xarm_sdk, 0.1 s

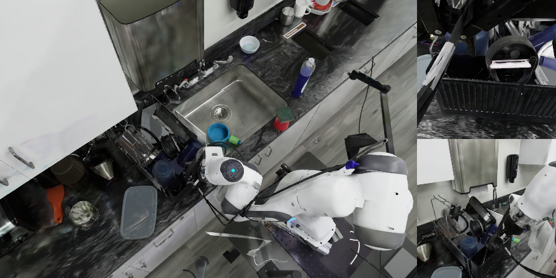R 393 260 365, 46 4 -89, 13 -99 2, 88. Camera 49 510 1491, 34 -31 -89, -67 -74 0
arm.set_servo_cartesian([393.3, 259.7, 365.0, 178.5, -27.3, 8.4])
arm.set_gripper_position(848)

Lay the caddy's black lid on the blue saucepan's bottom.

arm.set_servo_cartesian([399.0, 260.1, 350.0, 180.0, -26.9, 7.5])
arm.set_gripper_position(846)
